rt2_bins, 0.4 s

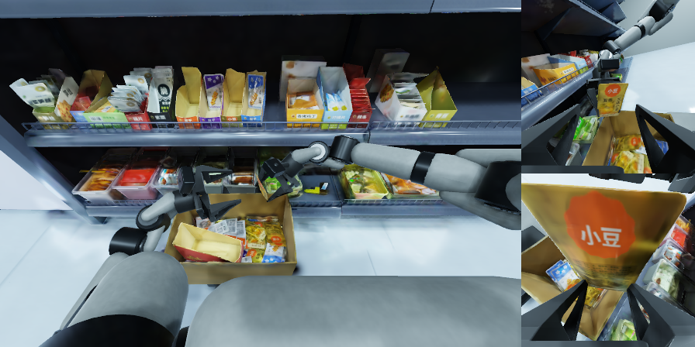R 438 58 -69, -28 68 -68, 77 58 26, 57. L 388 139 11, 33 -95 2, -91 -32 -26, 81. Base. Camera 66 62 391, 70 1 -72, 1 -100 -1

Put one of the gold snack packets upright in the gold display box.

0 131 131 131 140 150 111 107 127 127 127 129 128 127 25 128 128 128
